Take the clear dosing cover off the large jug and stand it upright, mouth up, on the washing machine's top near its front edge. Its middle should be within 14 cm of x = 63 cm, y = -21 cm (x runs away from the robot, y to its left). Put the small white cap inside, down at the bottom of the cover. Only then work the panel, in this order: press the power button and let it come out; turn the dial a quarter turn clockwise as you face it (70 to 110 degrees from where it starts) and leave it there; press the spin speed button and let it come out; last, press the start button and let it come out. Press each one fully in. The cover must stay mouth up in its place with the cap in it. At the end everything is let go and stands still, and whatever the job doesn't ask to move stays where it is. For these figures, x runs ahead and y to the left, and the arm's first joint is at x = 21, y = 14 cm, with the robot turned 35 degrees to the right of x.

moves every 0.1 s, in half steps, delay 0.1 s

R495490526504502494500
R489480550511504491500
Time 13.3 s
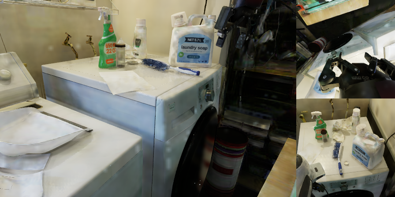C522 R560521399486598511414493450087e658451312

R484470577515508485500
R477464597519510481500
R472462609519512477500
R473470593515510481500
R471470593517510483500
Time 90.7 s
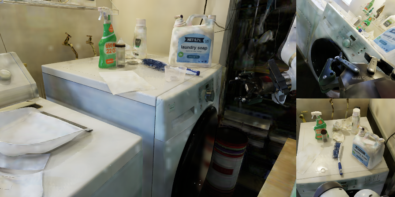C522 R591571453404526511493441580087e627449392

done
